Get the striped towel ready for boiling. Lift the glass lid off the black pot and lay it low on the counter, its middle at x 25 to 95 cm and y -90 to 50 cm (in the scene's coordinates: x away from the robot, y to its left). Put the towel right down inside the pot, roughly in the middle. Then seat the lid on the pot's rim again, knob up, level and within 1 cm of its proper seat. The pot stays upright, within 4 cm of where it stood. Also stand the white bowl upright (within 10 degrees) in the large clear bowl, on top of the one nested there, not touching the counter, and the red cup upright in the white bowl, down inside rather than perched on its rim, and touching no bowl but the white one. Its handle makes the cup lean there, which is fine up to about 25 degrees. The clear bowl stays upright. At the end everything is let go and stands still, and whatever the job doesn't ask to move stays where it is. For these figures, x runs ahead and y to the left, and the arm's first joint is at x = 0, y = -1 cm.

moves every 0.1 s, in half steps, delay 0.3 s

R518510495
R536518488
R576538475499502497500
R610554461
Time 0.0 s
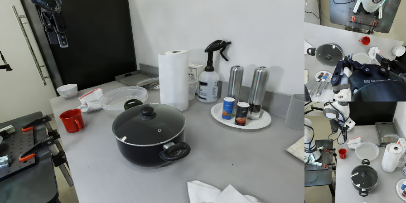C526 R423507380490599505429489569089e328414320

R648570447496500495500
R671582436493500493500
R687590434491502492500
R692594433488502492500
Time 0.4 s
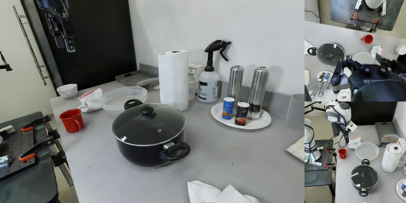C526 R433513377492599507430489571089e335412325

R694594434488500492494
R695594437490500494494
R682588446493500493494
R670582450494500494500
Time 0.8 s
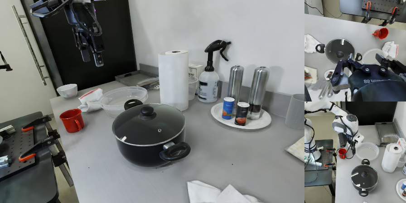C526 R458525367496600504432495573088e355410336

R637564460496498495500
R610548469
R574526481
R549508491
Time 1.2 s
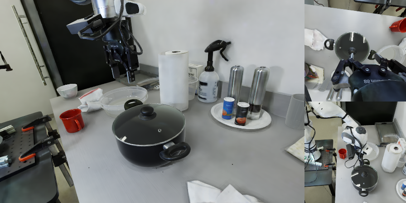C526 R480538360499600500433499574082e375414347

R530498498
R519494500
R513494499
R510494499
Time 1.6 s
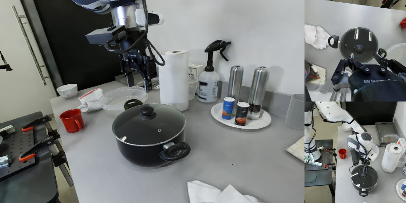C526 R488542357499600499433500574082e384418352

R508496498
R507498497
R504500498
hold
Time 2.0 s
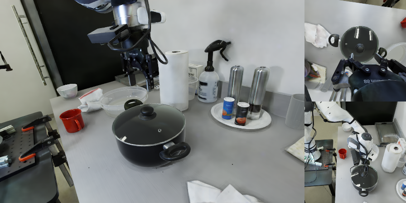C526 R489541358500600500432500573082e384418352

hold
hold
hold
hold
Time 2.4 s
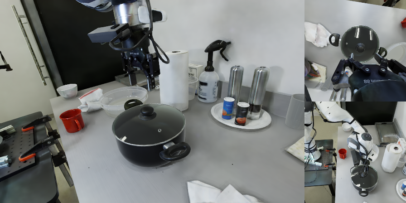C526 R489541357500600500432500573082e385419352

hold
R500518500
R503534499
R504566498
R507590497
R504594498
R501588498
R499570502
R500554504
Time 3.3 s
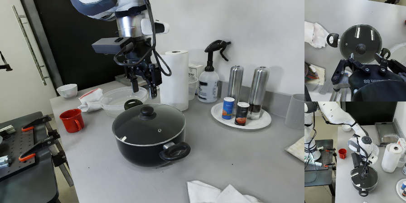C526 R490551357500600500432500573082e390421355

R500530504
R500514507
R500502507
R500498507
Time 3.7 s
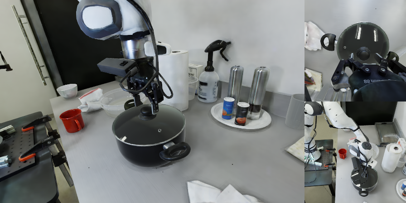C526 R490561356499600499432500573082e395425357

R500498507501500498460
R500498507501500498460
R498498506501500498460
R498498503500500500460
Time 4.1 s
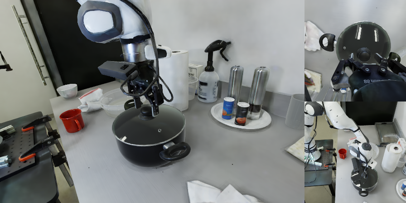C526 R490562356500600499432500573080e396426357

R497498501500500500460
R496498500500500500460
R496498500500500500460
R496498500500500500460
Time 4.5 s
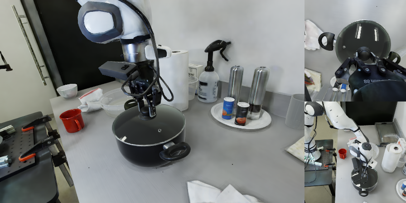C526 R490562357500600500432500573046e396426357

R496498500500500500460
R496498500
R496498500
R496498500
